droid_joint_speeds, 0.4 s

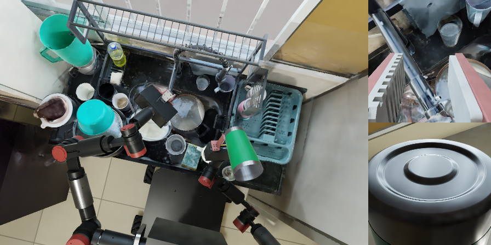R joints -70 113 -148 77 30 67 -52, 462 -65 475, 39 -6 92, -28 94 18, 70. L joints -20 68 -10 -85 -79 77 -30, 586 197 367, 62 -26 -74, -54 -83 -16, 24. Camera 365 88 1422, 12 3 -99, 22 -97 0

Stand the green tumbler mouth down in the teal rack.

[0.00, 0.00, 0.00, 0.00, 0.00, 0.00, 0.00, 0.58, 0.22, -0.41, 0.57, 0.54, -0.27, 0.07, -0.54, 0.65]
